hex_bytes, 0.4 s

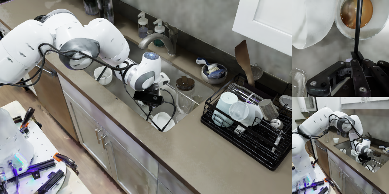R 16 999 891, 0 100 0, -96 0 29, 6. Camera 887, -1 72 70, 100 1 0

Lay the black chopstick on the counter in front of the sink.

7EC7FF7F6800800800FFB
